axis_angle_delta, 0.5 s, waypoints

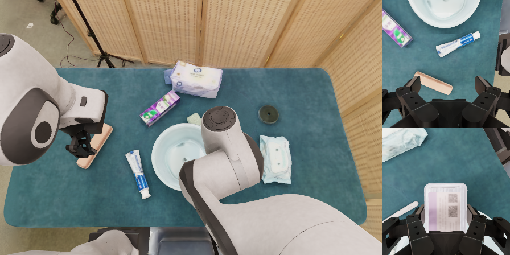R 290 -122 140, -10 -16 -98, -88 47 1, 58. L 326 245 315, -2 -2 -100, -100 -2 2, 85. Camera 144 -17 859, 36 1 -93, 3 -100 0

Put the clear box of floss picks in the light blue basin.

right position: 1.4 11.4 -3.0; rotation: 0.01 0.06 -1.00 11.5; gripper: 1.8
